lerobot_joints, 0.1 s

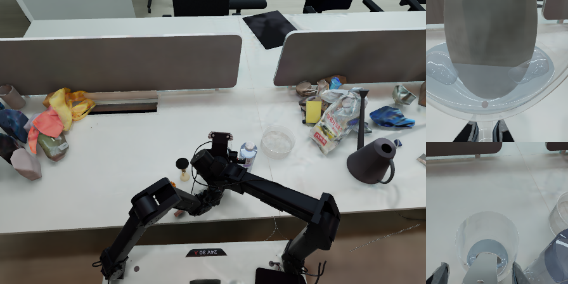R joints 55 91 76 -34 53 40, 347 -68 226, 86 -14 -49, -13 -99 4, 45. L joints -58 129 62 56 -44 -7, 385 -76 68, 96 -22 -16, -23 -97 -1, 13. Camera -115 -13 983, 55 -3 -84, -4 -100 1
{"right_j1.pos": 55.2, "right_j2.pos": 90.7, "right_j3.pos": 76.0, "right_j4.pos": -33.8, "right_j5.pos": 53.4, "right_j6.pos": 40.0, "right_grip.pos": 52, "left_j1.pos": -57.7, "left_j2.pos": 128.8, "left_j3.pos": 62.4, "left_j4.pos": 56.1, "left_j5.pos": -44.0, "left_j6.pos": -6.6, "left_grip.pos": 15}

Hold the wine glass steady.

{"right_j1.pos": 58.7, "right_j2.pos": 89.1, "right_j3.pos": 78.5, "right_j4.pos": -41.1, "right_j5.pos": 57.2, "right_j6.pos": 46.0, "right_grip.pos": 52, "left_j1.pos": -57.7, "left_j2.pos": 128.8, "left_j3.pos": 62.4, "left_j4.pos": 56.1, "left_j5.pos": -44.0, "left_j6.pos": -6.6, "left_grip.pos": 0}
